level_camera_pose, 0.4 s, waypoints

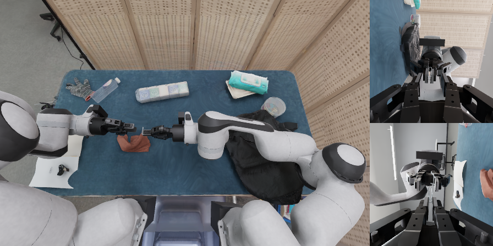R -156 664 215, -100 0 0, 0 100 0, 6. L -224 658 235, 100 2 -5, 2 -100 4, 31. Camera 851, 0 93 36, 100 0 0
R461666304400500500500600500006 L444664309600502495502400504031

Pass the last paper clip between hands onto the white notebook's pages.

R461666304400500500500600500000 L444666311600500499500400501031
